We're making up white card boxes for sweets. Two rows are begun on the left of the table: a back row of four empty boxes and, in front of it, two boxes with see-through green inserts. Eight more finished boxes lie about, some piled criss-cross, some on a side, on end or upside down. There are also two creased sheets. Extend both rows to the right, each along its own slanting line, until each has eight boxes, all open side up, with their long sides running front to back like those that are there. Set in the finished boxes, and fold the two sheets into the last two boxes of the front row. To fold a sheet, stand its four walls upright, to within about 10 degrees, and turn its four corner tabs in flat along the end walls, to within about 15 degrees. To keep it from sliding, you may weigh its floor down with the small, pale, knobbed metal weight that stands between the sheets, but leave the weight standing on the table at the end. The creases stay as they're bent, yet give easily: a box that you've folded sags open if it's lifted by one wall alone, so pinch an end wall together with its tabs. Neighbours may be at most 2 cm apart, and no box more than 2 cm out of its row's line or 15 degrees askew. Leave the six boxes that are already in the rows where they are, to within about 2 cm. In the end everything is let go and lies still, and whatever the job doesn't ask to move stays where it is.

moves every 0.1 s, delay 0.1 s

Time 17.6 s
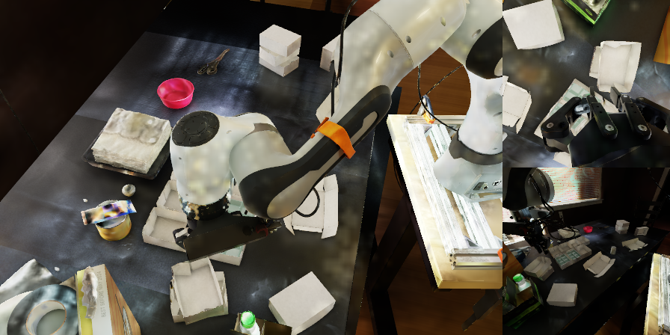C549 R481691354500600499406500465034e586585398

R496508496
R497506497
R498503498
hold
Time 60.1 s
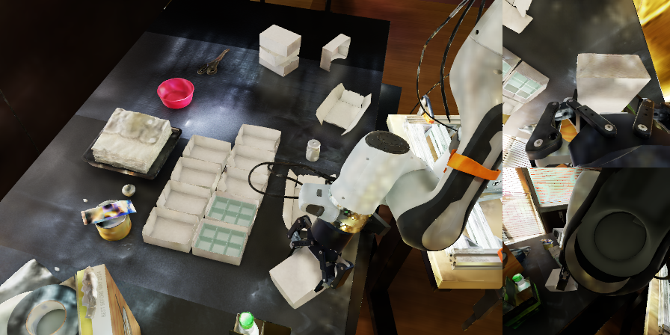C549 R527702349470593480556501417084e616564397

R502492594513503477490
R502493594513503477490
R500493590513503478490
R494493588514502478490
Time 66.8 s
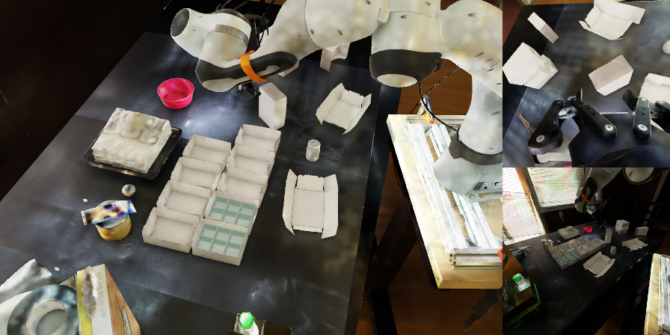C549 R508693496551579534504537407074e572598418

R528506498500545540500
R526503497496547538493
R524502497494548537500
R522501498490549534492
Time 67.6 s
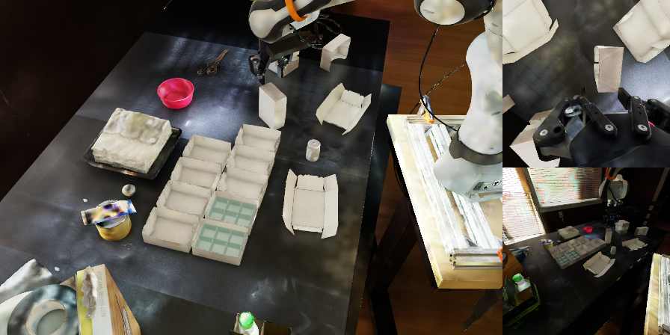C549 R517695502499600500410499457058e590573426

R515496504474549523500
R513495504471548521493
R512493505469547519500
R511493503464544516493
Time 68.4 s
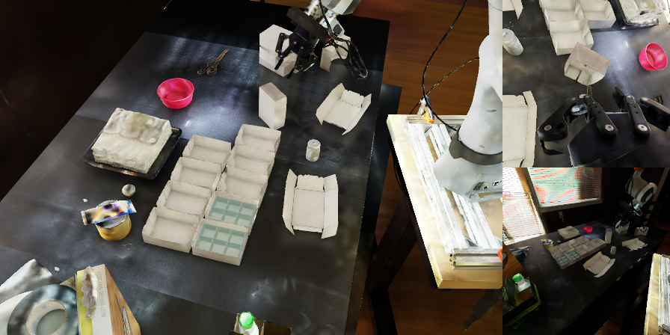C549 R525693510445577467426473561041e599569446

R508517505462525504500
R504526502473516502500
R499531500483509500500
R495524498491503499500
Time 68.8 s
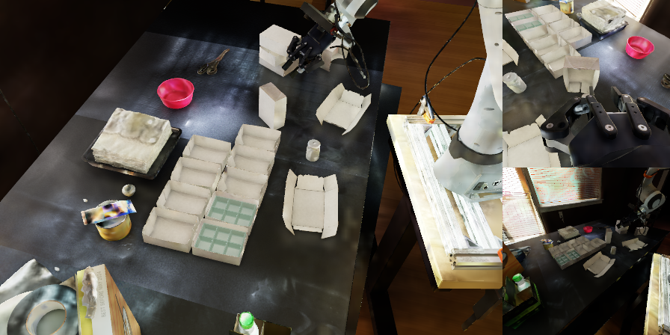C549 R529696512430559459446494584036e597573455

R493515497495501498500
R494507497497500499500
R496502498
R498501499
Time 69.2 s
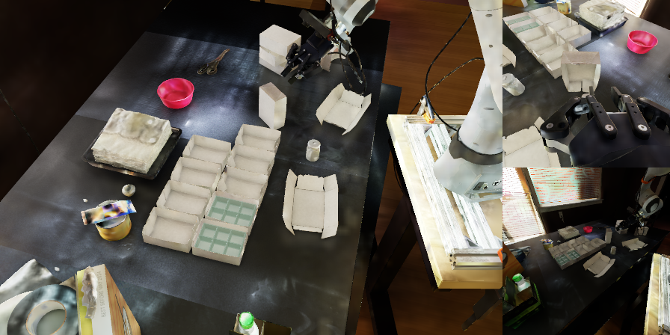C549 R528700512430558458448498585036e594576457

R498501498
R499502499
R499502499
R500502500
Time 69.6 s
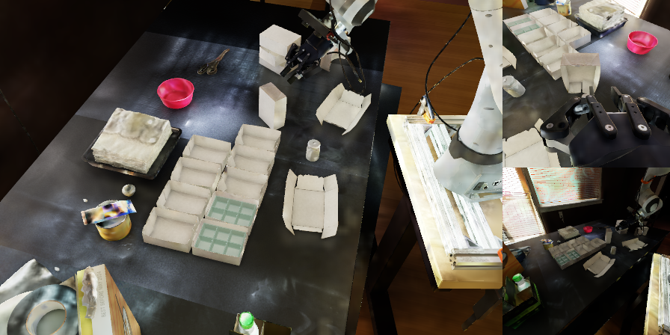C549 R527700512430558458448499585036e594576458

hold
hold
hold
hold
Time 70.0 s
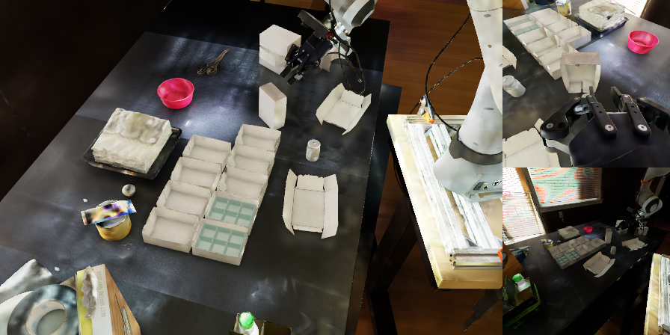C549 R527701512430557457448500585036e593577458

hold
R499501499
R497502498
R487510492
R478518487
R468528481
R462537478
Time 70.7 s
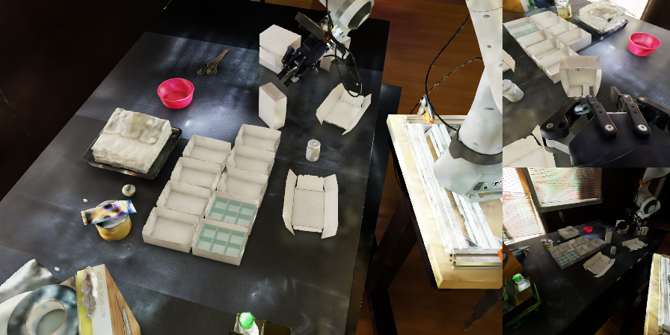C549 R523702509429555456448500585036e592578458

R465537481503500497500
R470535484503500497500
R481524493504500497500
R491515500504500498500
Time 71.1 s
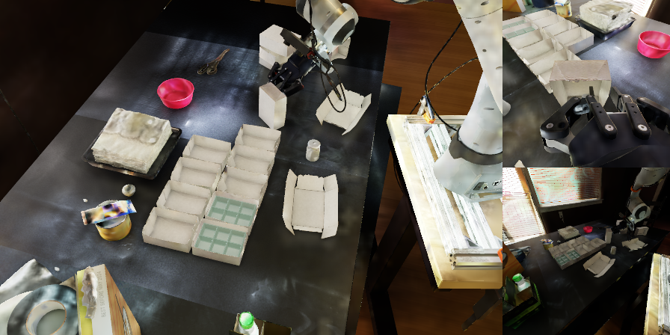C549 R513711501430555455447502585036e586584457

R498507505504501498464
R500503506504501498464
R501502506503501498468
R501503505503501498478
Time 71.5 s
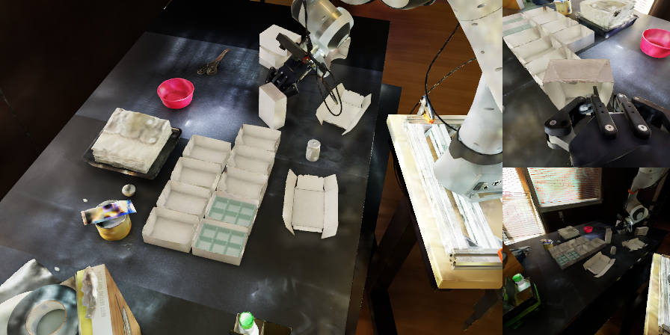C549 R511713501430556455447502585018e584586456

R502502503503501499487
R501501501
R502490501
R502479500
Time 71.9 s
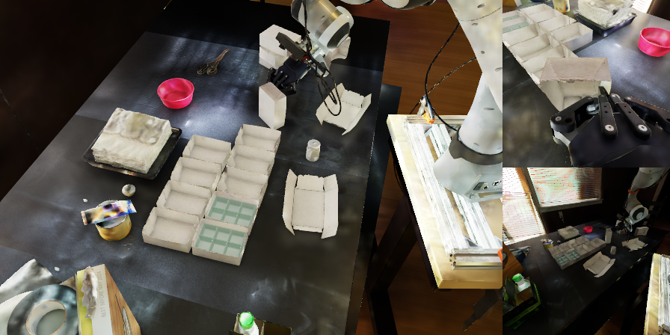C549 R511713502430557456447501585002e584586456

R503466499500500498500
R504456495499500496498
R507463492497501489498
R509473489495502482498
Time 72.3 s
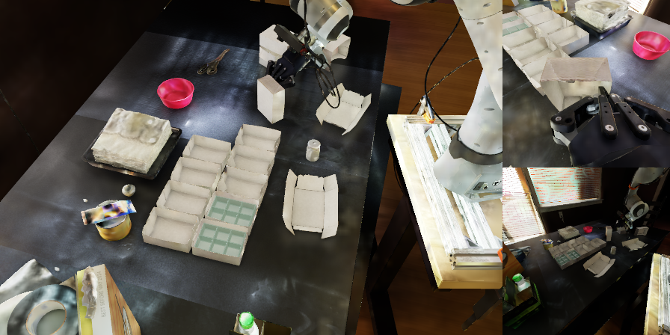C549 R510707504431560458448500586002e586582454

R511486487494504471498
R512494487493506462498
R511497489495508456498
R509498492497510453498e488506478
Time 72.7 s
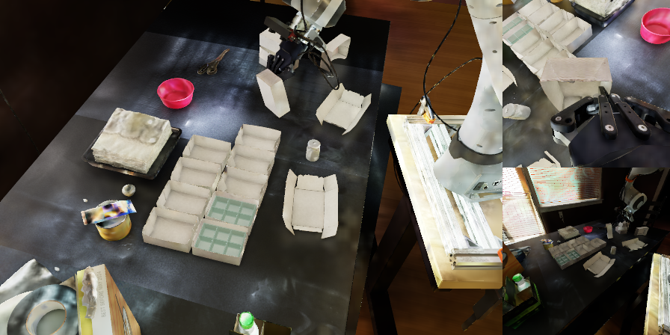C549 R512702502449575457455520587002e588578448

R509500495501512451498e482513479
R510504499504513450498
R511507500507515450498
R513508500509515449498
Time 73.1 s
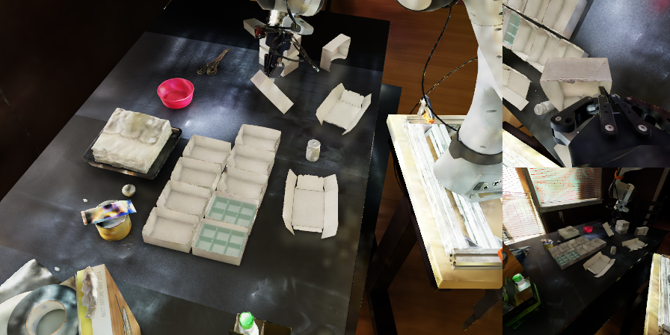C549 R514700499483591462480535592002e585580441

R515508502512515449498
R515507503515515449498
R515506505518514453498
R514504506519512456498
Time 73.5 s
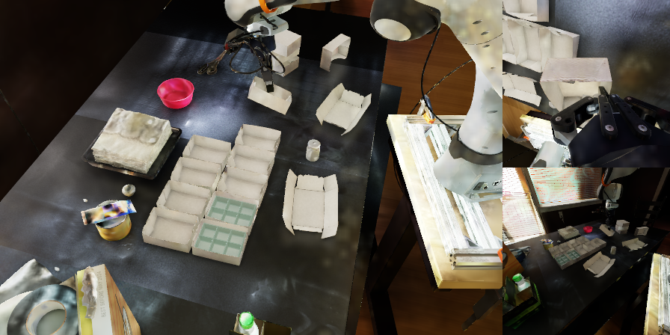C549 R516702498522593471511527596002e576590436

R513505506517509464498
R511505507514507471498
R510517507509504480498
R510529507505502487498
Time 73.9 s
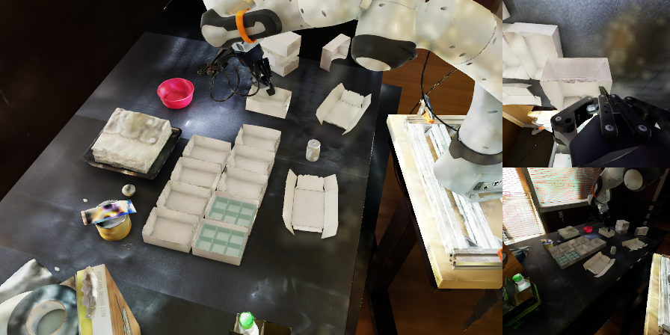C549 R517704497548586483526505596002e568604435

R510538507501501491498
R509544505499501493498
R502538499498501496498e492536509
R495532495498501498498e493532507
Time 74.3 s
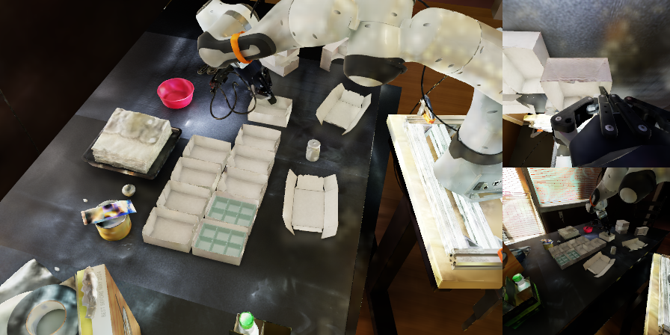C549 R519715498554583486527499596002e565614435

R492521493
R492513494
R496506496
R500502498
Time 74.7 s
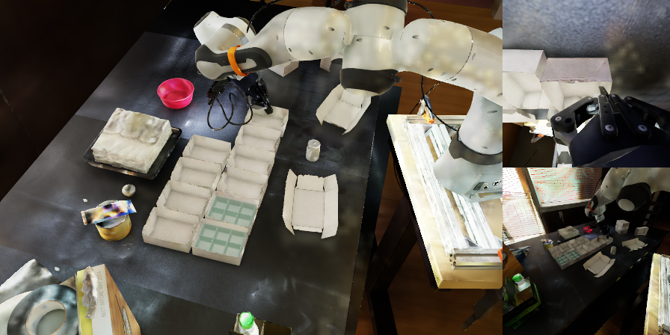C549 R516722496554583486526499596002e564620436

R503500499498502498498
R505499500498502497498
R506499500498502497498
R506499499498501497498
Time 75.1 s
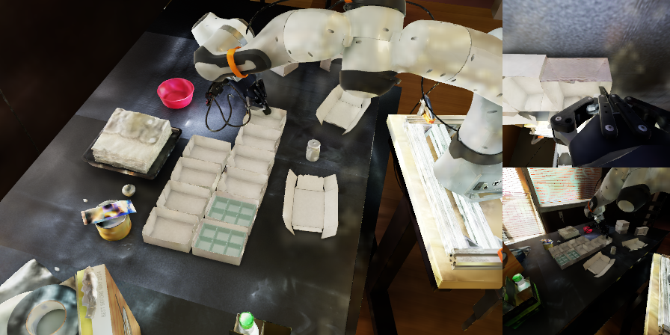C549 R515722496554583486527499596002e564621436

R504500499
R502500499
hold
hold
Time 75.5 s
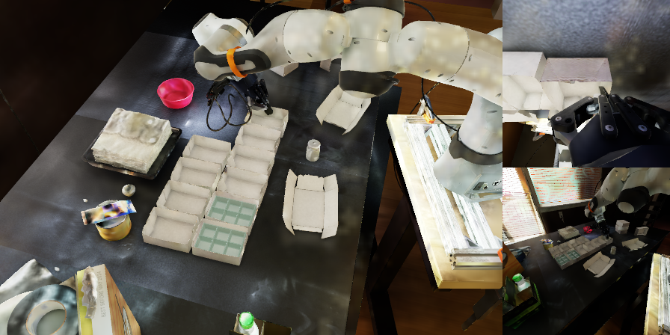C549 R516723496556582485527499596002e564622437

hold
hold
hold
hold
R501499500500500500532
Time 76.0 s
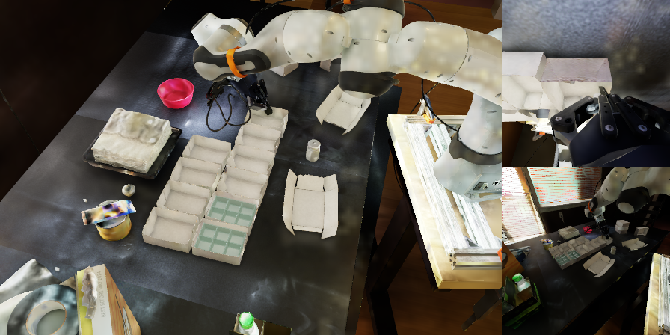C549 R516722496556582485527499596002e564622437

R501499500500500500532
R500498500499500500529
R499498500499500500520
R491485502499500500510e500504504
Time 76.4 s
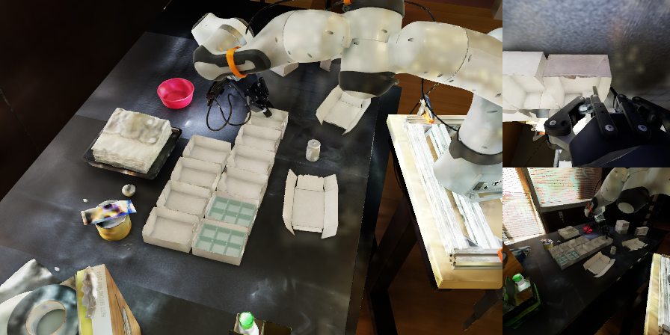C549 R516722496556581485527499596028e564622438

R483473504e501505512
R479453510501500502506
R478440514502500503506
R490431529508503510514
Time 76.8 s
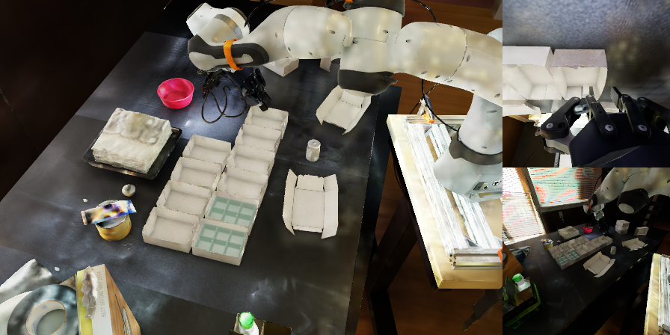C549 R513713498556582485527499596039e564621439

R502425542512506517510
R517435559517509526518
R530449567519510533510
R540473568518511538519e527431448
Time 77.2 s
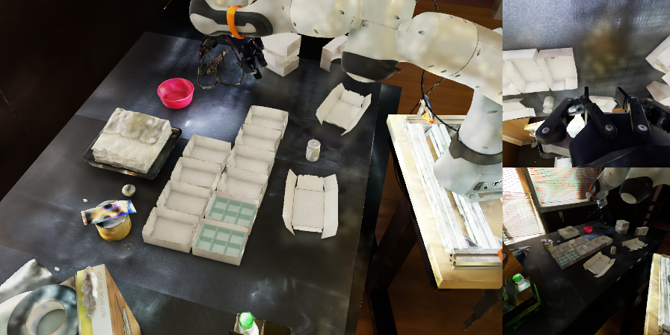C549 R510692515541591497533488594057e567610436

R548494566517512539510e527442459
R554509566516513539520
R553513568516512539511
R548510565514511539517
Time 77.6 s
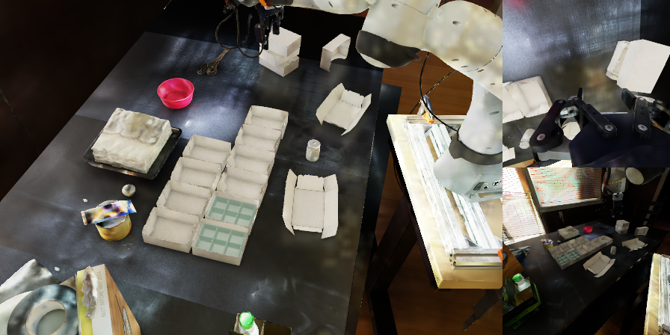C549 R518686541502599514550486586076e572596429

R542504562513510539508
R531501545509507532507
R521497531506505525500
R509494512503502515500
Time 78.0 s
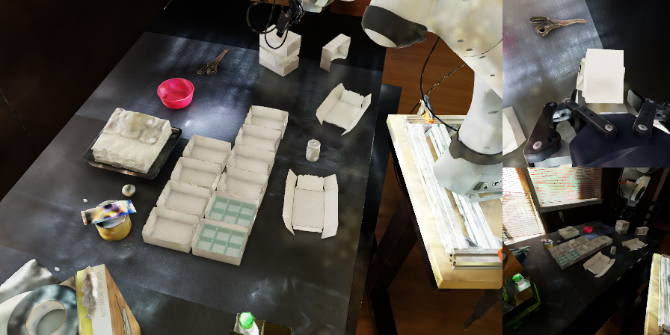C549 R531689563471591529563495578088e576590435

R501493499502500508500
R497495491502498504500
R498498489502498502500
R500500490
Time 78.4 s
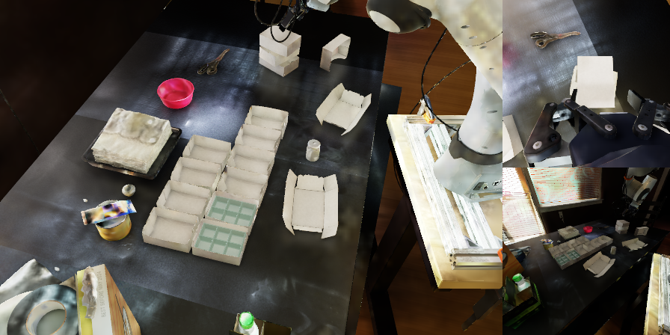C549 R532687567463588531564500577088e579587440

R503500492
R504499493
R503498494
R502497496
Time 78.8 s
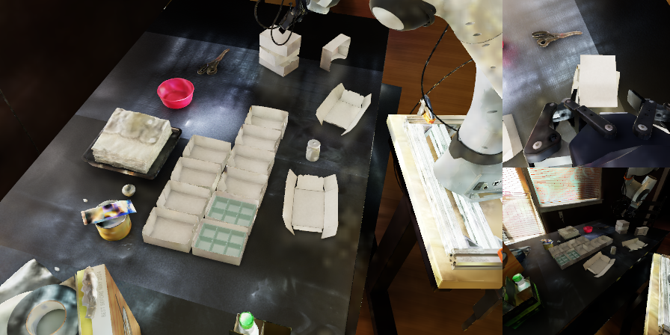C549 R532688565462587532563499577088e580585440

R501498498
hold
hold
R500502502
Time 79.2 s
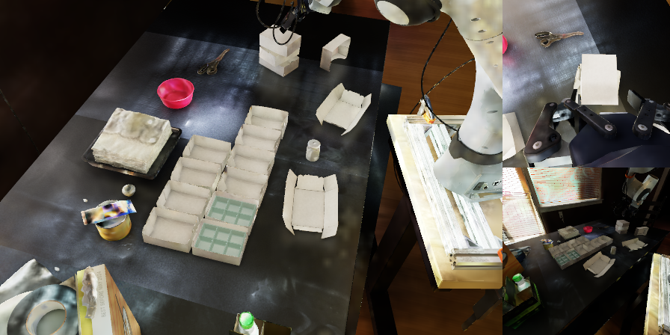C549 R532687564461587531563500578088e581583440

R500502502
R500502502
R500501503
R500501503
R500501503
R500501503
R501501504496498502500
R501500506492494506500
R500500509485489511500
R499499513480485516500
R492506517483487516500
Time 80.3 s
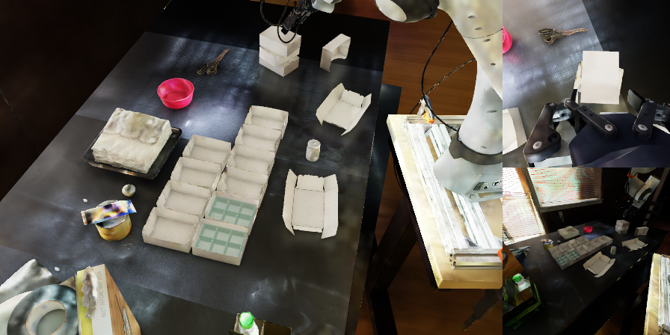C549 R533689564457587523559508580088e582583445

R485514518488491513500
R477523515493494509500
R472533511496496504500
R475531506498497501500
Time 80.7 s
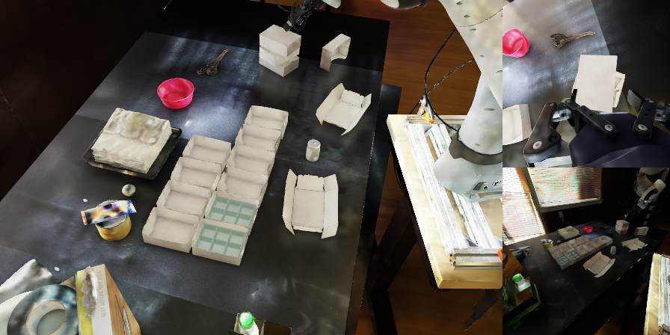C549 R532692570445583509551524583088e585586458

R481525503498498500500
R484514498
R486505494
R487502493501501500500
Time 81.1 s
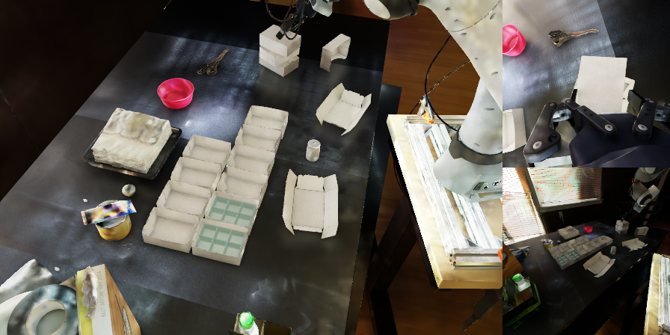C549 R527699570446584508549524584088e582592460

R488502493503503498500
R489504495507507495500
R492508495510510492500
R495510495512512489500
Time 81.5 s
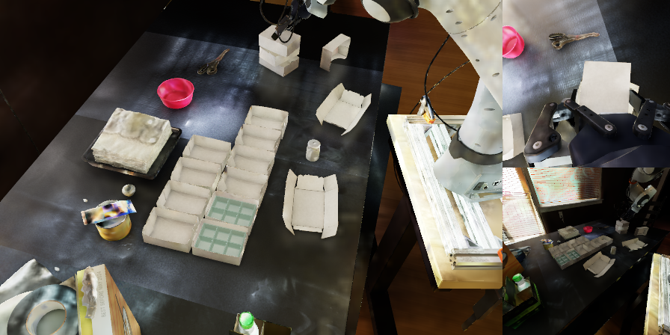C549 R523699569448584513551519584088e580592457

R498512496513512488500e482512469
R501512498510510490500e485513476
R503512499506507493500
R506510501502505496500
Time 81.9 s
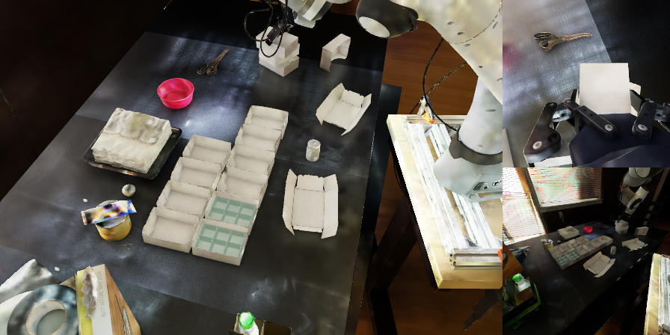C549 R520702568458586529560503580088e575595449

R508508502500503497500
R507504502500502499460
R505502502499502499460
R504499501499502499460
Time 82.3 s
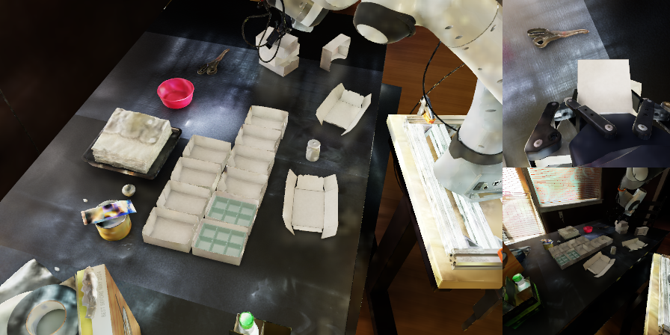C549 R521704568461586532562499579085e574597447

R504497501499502499460
R504482501499502499460
R504468500499501499460
R502462498
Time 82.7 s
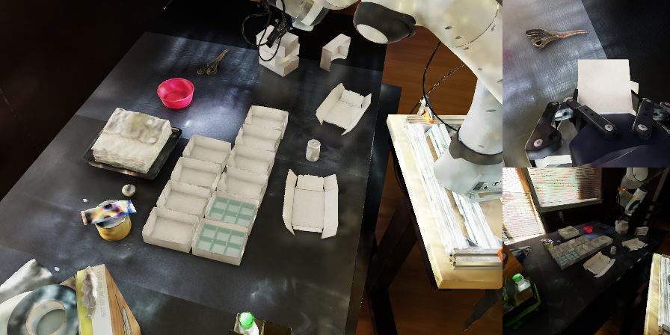C549 R522702569462586533563498578084e574596447

R500463494
R501475490496500501490
R503488488495500501490
R505496488495500501490
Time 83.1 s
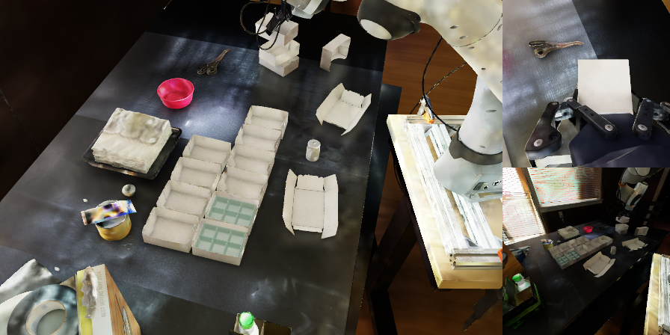C549 R521692571462585535563496578084e575593445

R505500489495500500490
R504500489495500500490
R503499490495500500490
R502498491496500501490
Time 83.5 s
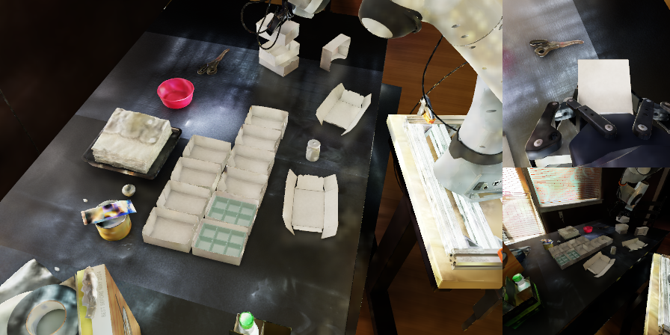C549 R522692570462586534563497578084e576592445

R501497494
R501498497
hold
hold
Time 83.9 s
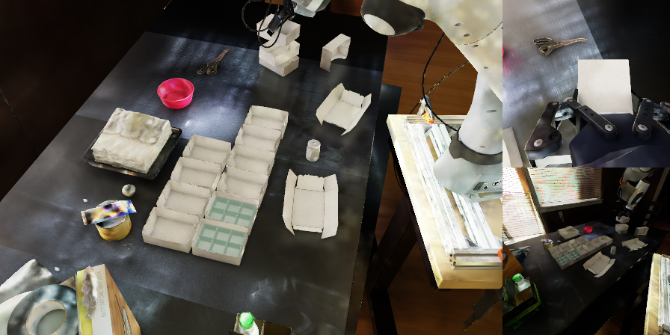C549 R522692568461587531563500578084e577591445

hold
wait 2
R499501498503498497490
R499501495505496494490
R500501486511490487490
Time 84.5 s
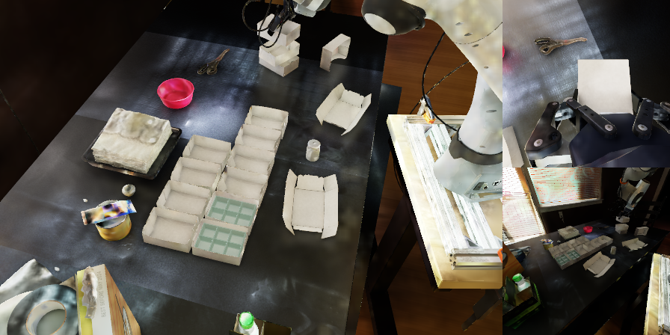C549 R522692567462587531562500578084e577590444

R501500479517485480490
R501500470524478471490
R502501463528473464490
R502501460529470457490
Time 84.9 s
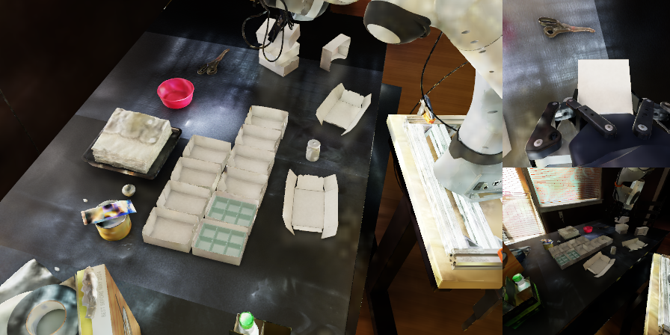C549 R521692559473589536547479586084e575591434

R503499461529468454490
R504497465526468451490e487553421
R504494468524469450490
R503493469519471449490
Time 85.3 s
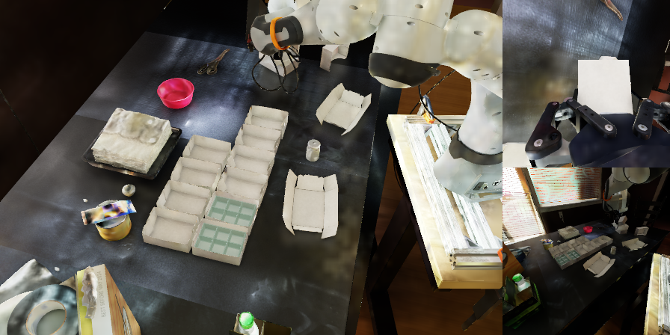C549 R522693543499586550499450586084e573599412

R502492468515472448490
R499491467511473446490
R495491466507474444490
R491492468503477447490
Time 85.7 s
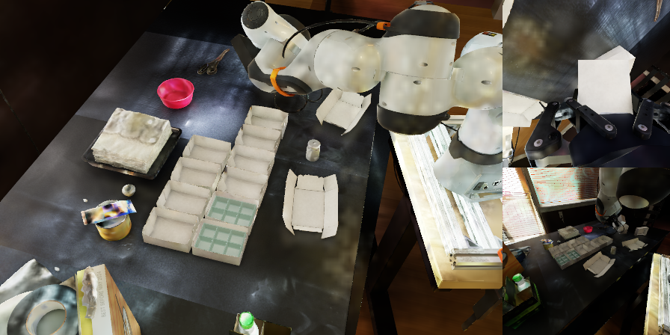C549 R525693529527573562449456574084e573611396

R489493471500480450490
R488500479499484459490
R487508485498488467490
R487530494498492479490
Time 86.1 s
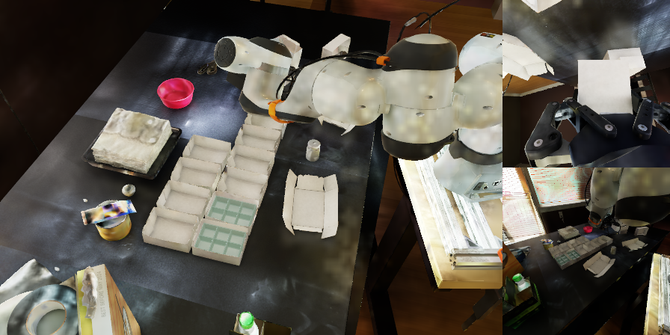C549 R526691518547556568423487563084e574619389

R488548500498494487490
R488557505499496492490
R489559507499497495490e486529521
R488550507500497498490e488522520
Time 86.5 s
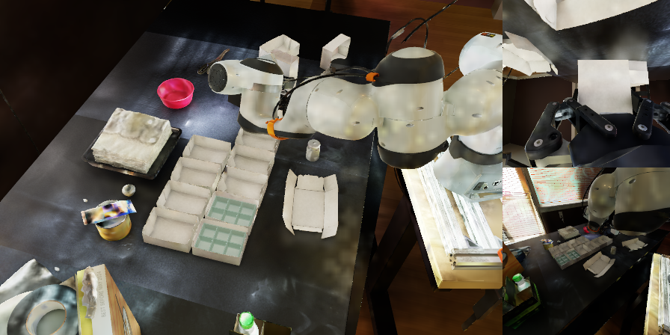C549 R526702515552550569420499560084e572626390

R486540506
R485528505500497501490
R484521505500497501490
R485516505500497501490
